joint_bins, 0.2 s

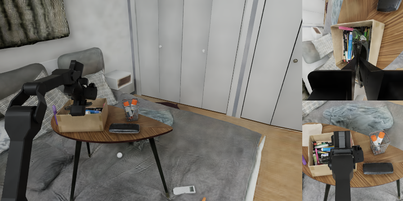R joints 5 125 119 -43 -5 85, 573 62 173, 64 14 -76, -75 -14 -65, 3. Camera -234 -383 572, 90 12 -42, 13 -99 -1

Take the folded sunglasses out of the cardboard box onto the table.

107 111 95 138 109 129 0
